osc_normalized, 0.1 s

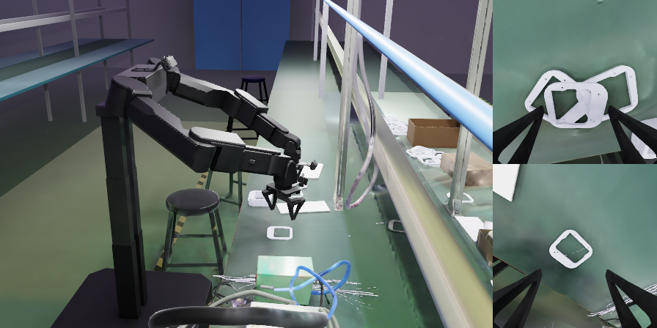R 525 -243 85, 0 0 -100, 71 -70 0, 99. L 549 163 21, 1 -5 -100, -24 -97 4, 99. Camera 560 -1766 809, -10 93 -34, 99 10 0

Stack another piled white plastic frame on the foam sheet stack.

[0.000, 0.000, 0.000, 0.000, 0.000, 0.000, -1.00, 0.001, -0.001, 0.002, 0.000, 0.000, 0.000, -0.99]
